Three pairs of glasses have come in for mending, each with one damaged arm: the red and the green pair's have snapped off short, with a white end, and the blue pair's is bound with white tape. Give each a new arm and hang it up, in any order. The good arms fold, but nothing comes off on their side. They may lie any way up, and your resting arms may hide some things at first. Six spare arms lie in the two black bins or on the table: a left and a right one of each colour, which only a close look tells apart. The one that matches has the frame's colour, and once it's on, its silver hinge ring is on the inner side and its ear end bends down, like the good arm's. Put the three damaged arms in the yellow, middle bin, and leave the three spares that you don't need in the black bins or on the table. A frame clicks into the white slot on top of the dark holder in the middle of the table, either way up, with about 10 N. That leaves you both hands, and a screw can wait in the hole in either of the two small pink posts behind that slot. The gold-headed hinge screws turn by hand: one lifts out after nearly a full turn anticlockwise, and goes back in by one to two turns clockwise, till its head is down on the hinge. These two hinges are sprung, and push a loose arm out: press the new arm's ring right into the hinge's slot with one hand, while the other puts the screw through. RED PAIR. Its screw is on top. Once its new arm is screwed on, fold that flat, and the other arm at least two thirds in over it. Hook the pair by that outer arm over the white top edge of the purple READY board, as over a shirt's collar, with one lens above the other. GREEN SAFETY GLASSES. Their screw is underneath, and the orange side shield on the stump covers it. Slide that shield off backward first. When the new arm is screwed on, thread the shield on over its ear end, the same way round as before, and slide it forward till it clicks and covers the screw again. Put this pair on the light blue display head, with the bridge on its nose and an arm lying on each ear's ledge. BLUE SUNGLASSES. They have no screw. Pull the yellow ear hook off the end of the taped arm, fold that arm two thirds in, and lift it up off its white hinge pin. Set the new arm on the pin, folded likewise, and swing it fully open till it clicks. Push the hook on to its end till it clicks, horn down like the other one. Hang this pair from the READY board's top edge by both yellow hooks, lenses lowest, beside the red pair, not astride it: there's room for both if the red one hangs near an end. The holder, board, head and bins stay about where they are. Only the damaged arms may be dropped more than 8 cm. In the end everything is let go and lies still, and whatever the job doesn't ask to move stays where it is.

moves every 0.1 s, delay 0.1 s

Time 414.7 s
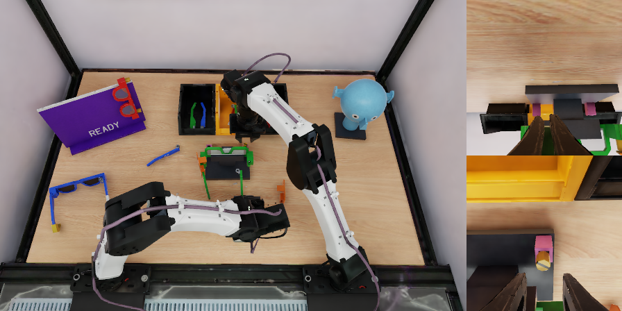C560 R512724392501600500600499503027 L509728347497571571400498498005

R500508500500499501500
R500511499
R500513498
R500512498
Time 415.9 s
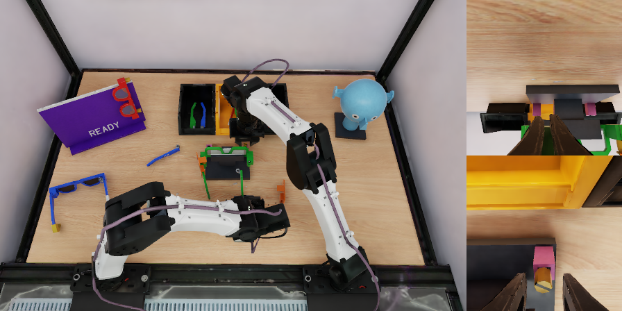C560 R512729392501600500600499503027 L509728347497571571400499497005

R501501497
R500500498500500502473
R499497499501500502473
R499494501501500502486
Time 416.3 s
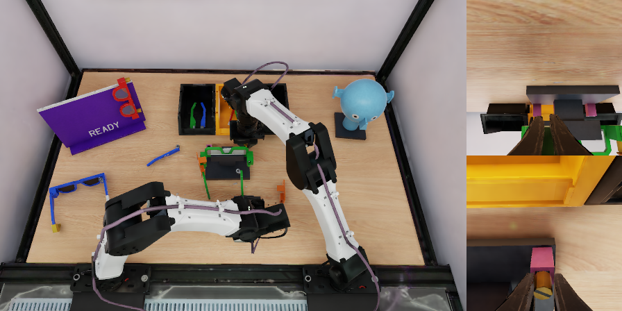C560 R513731392501600498600499503013 L509728347497571570400499497005

R500494501501500501490
R500494501501500501490
R500494501501500501490
R500495501
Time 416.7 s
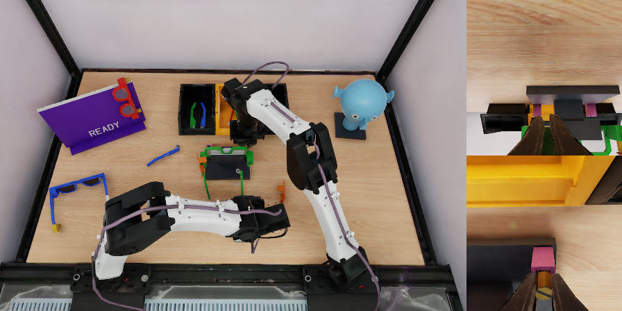C560 R512731392500600499600500503012 L509728347497571570400499497005

R500497501
hold
hold
hold
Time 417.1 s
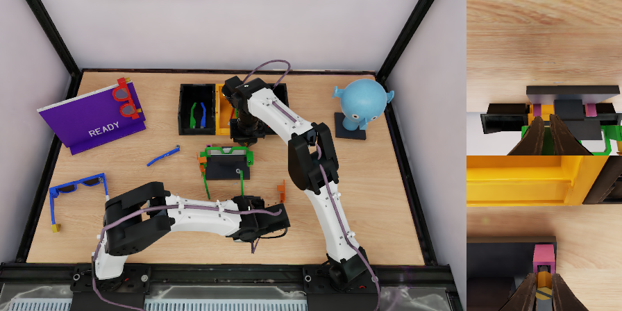C560 R512729392499600500600501503012 L509728347497571570400499497005

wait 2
R500493500
R500484500
R500473500
R500466500501500501490
R502461498502500501490
R504457494502500501490
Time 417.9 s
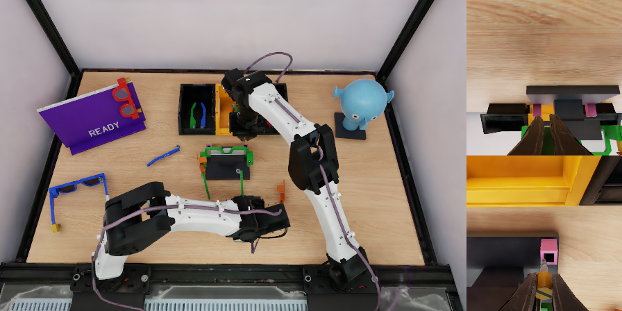C560 R511722393497600503600503503012 L509728347497571570400499497005

R504450493503500502490
R504442494505500503490
R503454494504500502490
R504472493
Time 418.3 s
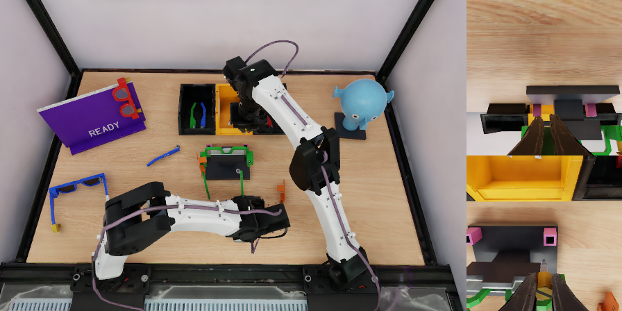C560 R511709394494600507600506503012 L509728347497571570400499497005

R512482476499483497490
R519483462498466495490
R521479456500452494490 L490498488
R514473462503443497490 L479496476500501498495
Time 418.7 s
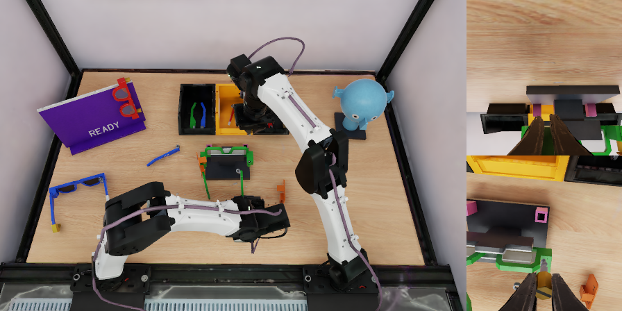C560 R516703386497600503598503518012 L509728347497571570400499497005

R506481472504439498490 L498497483
R503494477502437496490 L520496495499501499495
R500504479500436495490 L536496515
R498506480500435495490 L536500524
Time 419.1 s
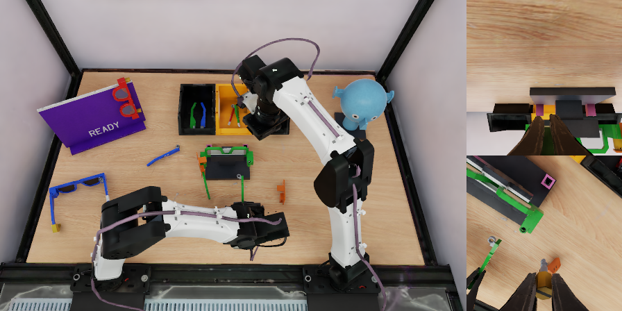C560 R522696376497600504571500570012 L515726344502571570400503500005

R496505482501435496490 L512505518498499502495
R495503483501435497490 L499505511498500504495
R493504487501435497490 L494503503498501504495
R492507489501435497490 L496502499499502504495
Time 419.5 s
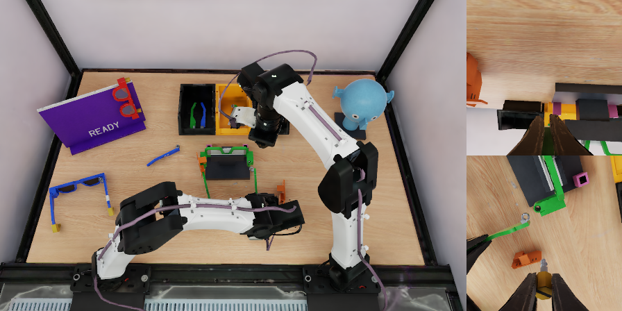C560 R523696371498600502527499596012 L519727348501571570400504498005

R490513493500435497490 L496502499499502504495
R488517496500435497490 L496502500499501503495
R483521505500435498490 L497502500499501503495
R478528511499435497490 L497501500
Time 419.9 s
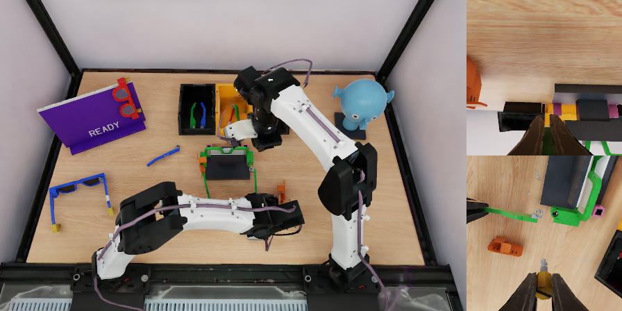C560 R521697370499600502469498595012 L519727348501572569400502499005

R481528510498451497490 L498501500
R485523508498468497490
R490522504499483499490
R492522502500491500490
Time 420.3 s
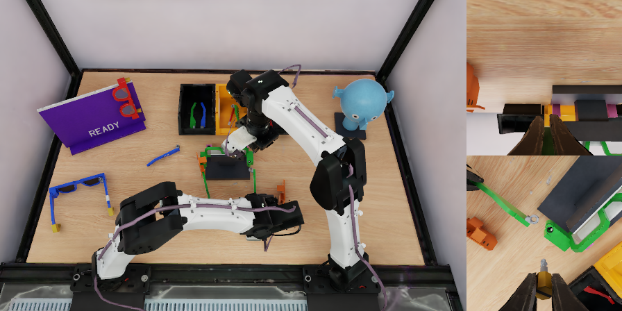C560 R518703373500600500432500573012 L518728348500572569400500499005

R493530501500495499490
R494535499499496499490
R494526499
R493515500
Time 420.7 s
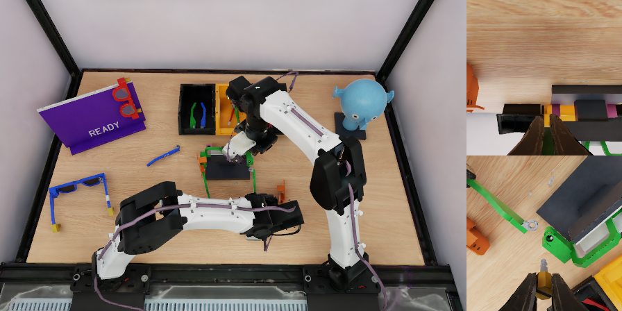C560 R518710373500600499429501570012 L518728348500572569400500499005

R493507500
R495506498
R496506496
R496506496
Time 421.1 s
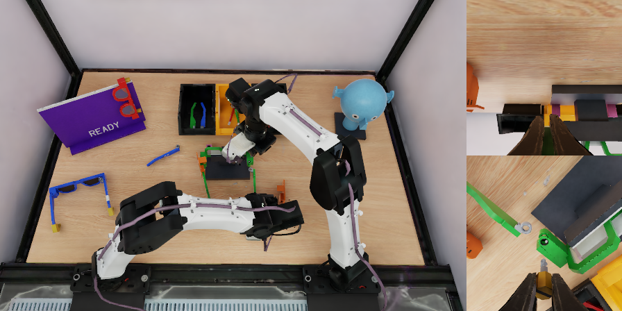C560 R517711374499600501428499570012 L518727348500572569400500499005

R497505496
R498504497
R500504498
R501504499
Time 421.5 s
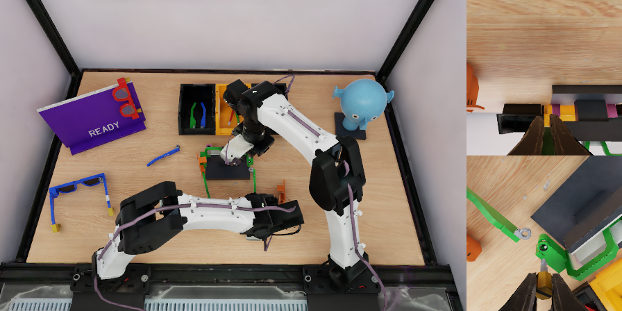C560 R516712373499600501427499569012 L518728348500572569400500499005

R501503500
R501502500
R500502500
R500502500
R500502500
R501502500
R500502500
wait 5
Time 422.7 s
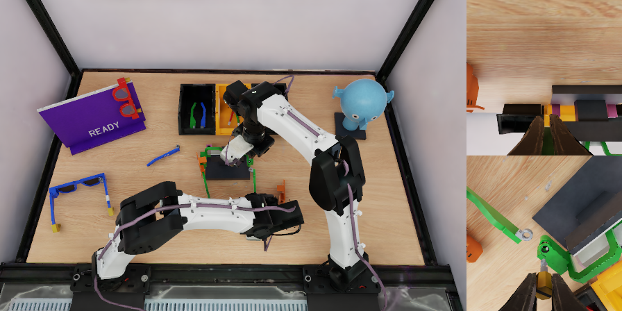C560 R516712373500600500427500569012 L518728348500572569400500499005

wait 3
R500501501 L499500502
R500502501 L499500504
R499504501499501499490 L498500506
R499505501 L498500507
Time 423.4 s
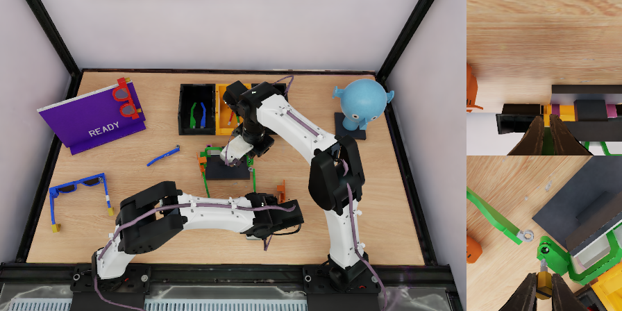C560 R516713373500600500427500569012 L518728349499572569400501499005

R499506501 L499500505
R499503501 L499501502
L499501501
L499501502
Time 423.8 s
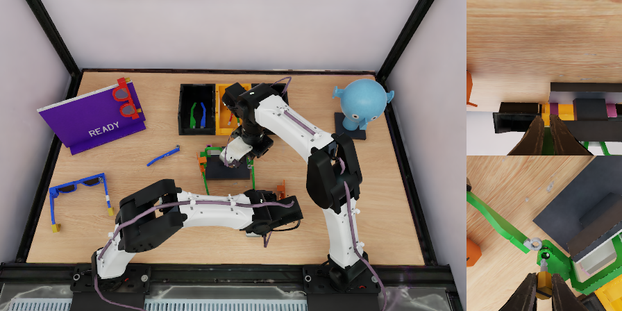C560 R516715373501600498427502569012 L518727351499572569400501498005

L499501503
L499501503
L499501502
hold
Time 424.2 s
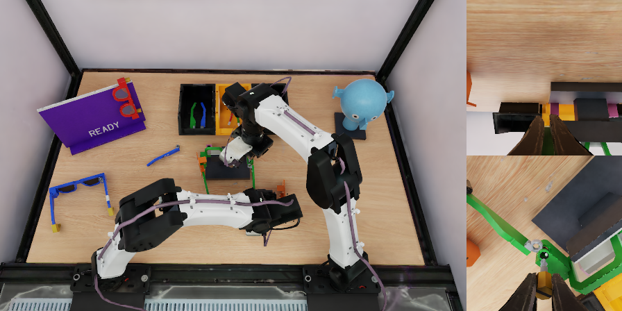C560 R516715374501600499427502569012 L518727351499572569400501498005

hold
hold
R500500500502500500490 L500501502
R499501499 L499501503
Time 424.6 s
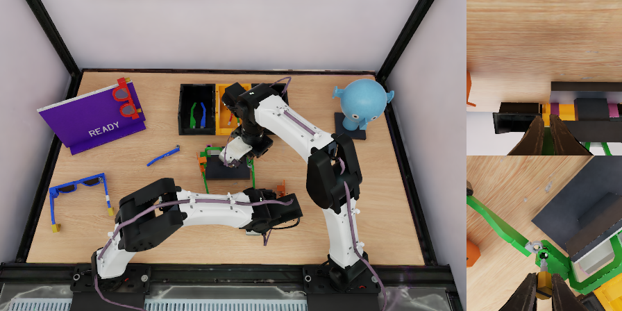C560 R515715374501600499428502569012 L518727352500572569400501498005

L499501505
R499496500 L498501505
R500494502503501501490 L499501505
R501494501 L499501505
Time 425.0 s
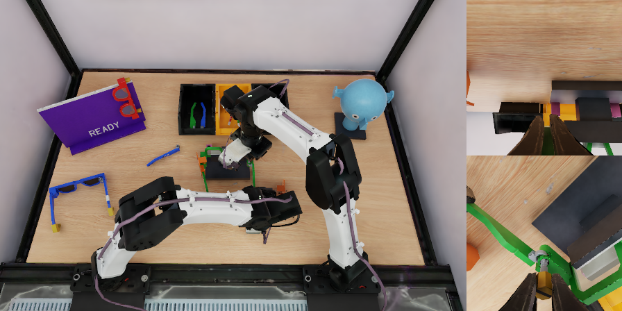C560 R515716373502600499427502569012 L518727353500572569400501499005

R501494500 L499501505
R500493500 L499501505
R500493500 L499501504
R499496500 L499501504
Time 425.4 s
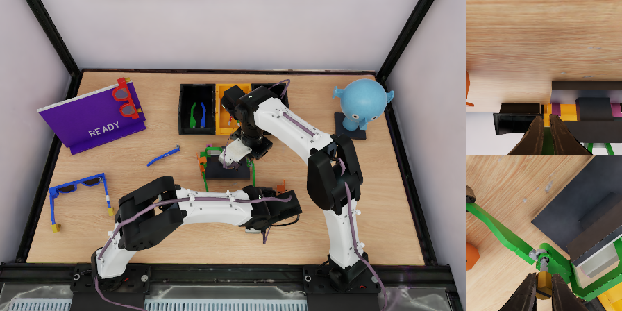C560 R515716373502600500428501569012 L518727353500573569400501499005

L499500504
L499501504
L499500504
L499501503
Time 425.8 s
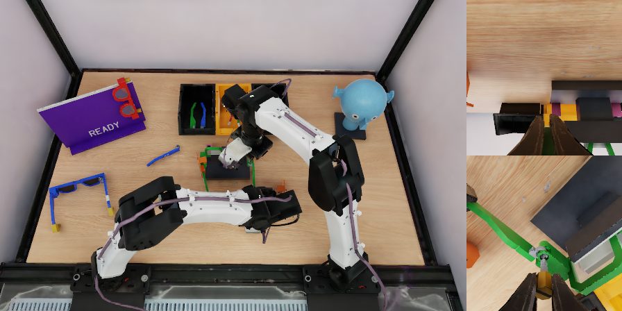C560 R515715373501600501428500569012 L518727353500573569400500500005

L499500503
L500500503
R501501501 L499500505
R501501501499499500490 L498500507
L498500506
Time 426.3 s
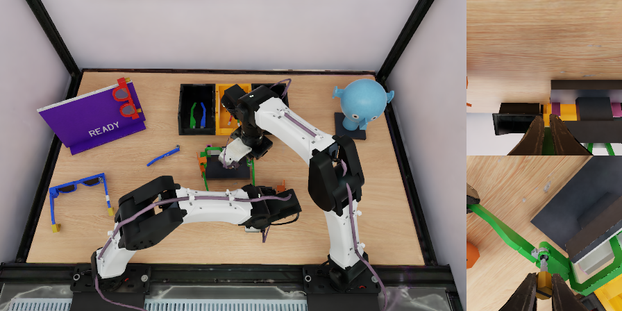C560 R515715373501600501428500569012 L518727354500573569400500499005

L498501503
R501501501 L498501501
R501501501 L498501501
R501501501 L498501501
R501501501 L498501501
L498501501
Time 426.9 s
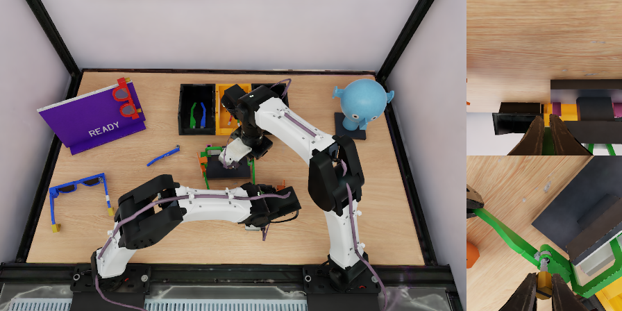C560 R515715373501600501428500569012 L518727355500573569400501500005

L498501501
L498501501
R500502502 L498501501
R502503503 L498501501
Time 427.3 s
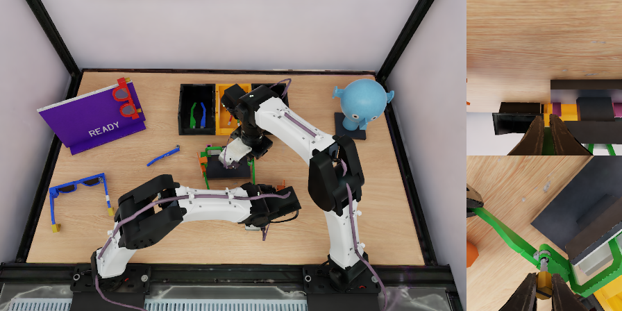C560 R515715373501600502427499569012 L518727355501573569400501500005

R502503502 L498501500
R502502501 L498501500
R502501501 L498501500
R502501501 L498501500
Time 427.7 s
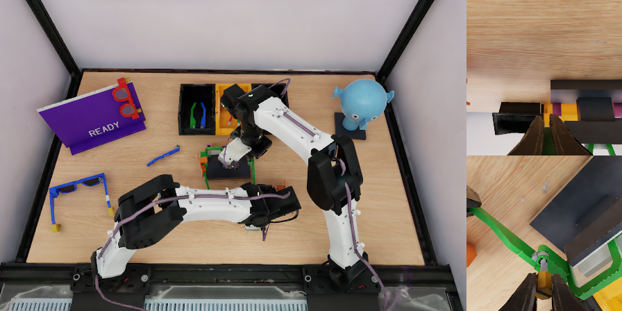C560 R515715374501600501427500568012 L518727355501573569400501500005

R502501500 L498500500
R502501500 L498500500
R502501500 L497500500
R502501500 L498500500
L498500500
L498500500
L498500500
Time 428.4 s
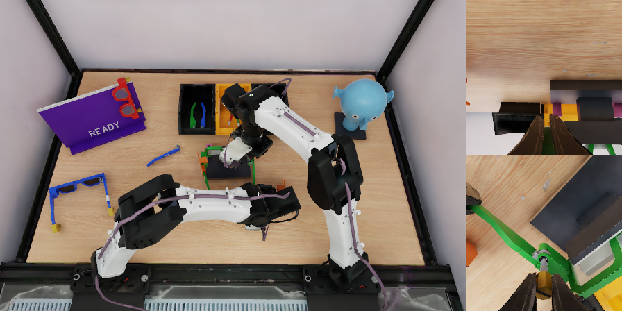C560 R516715374501600501427500568012 L518728355501573569400501500005

L498500500
R500502500 L497500500
R501504500 L498500500
R501506501501501500490 L498500500
R501507501 L498500500
R501510501 L498500500
R501512501 L498500500
R501513502 L498500500
R501514503 L498500500
